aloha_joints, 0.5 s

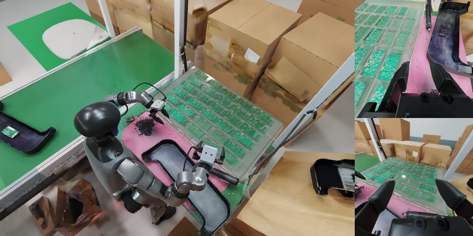R joints -31 -55 -52 -25 15 79 68, 296 -278 269, 91 38 -18, 39 -92 3, 82. L joints -64 52 -34 -11 -43 53 -45, 300 16 138, 18 -77 -62, -98 -21 -3, 41. Camera -54 -431 1000, 39 40 -83, 71 -70 0
[-1.111, 0.910, -0.598, -0.194, -0.742, 0.919, -0.784, 0.50, -0.535, -0.967, -0.915, -0.443, 0.259, 1.378, 1.191, 1.00]

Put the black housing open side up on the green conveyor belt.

[-1.336, 0.584, -0.850, 0.046, -0.591, 0.897, -0.884, 0.49, -0.574, -0.998, -0.922, -0.419, 0.264, 1.375, 1.194, 1.00]
